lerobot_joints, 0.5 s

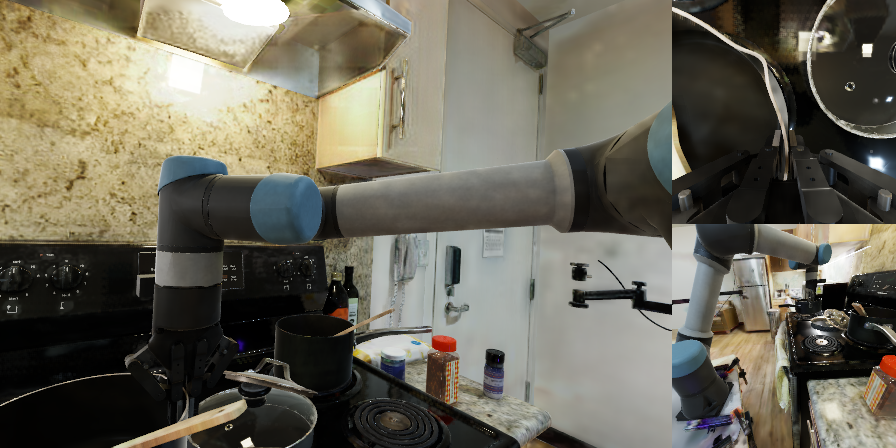R joints -147 -61 68 -97 -90 32, 510 488 102, 0 0 -100, 1 -100 0, 5. Camera 75 600 332, 80 -60 1, -60 -80 5
{"j1.pos": -147.1, "j2.pos": -61.0, "j3.pos": 67.9, "j4.pos": -96.5, "j5.pos": -90.1, "j6.pos": 32.2, "grip.pos": 6}

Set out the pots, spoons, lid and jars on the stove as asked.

{"j1.pos": -146.7, "j2.pos": -59.1, "j3.pos": 68.7, "j4.pos": -99.3, "j5.pos": -90.1, "j6.pos": 33.3, "grip.pos": 0}
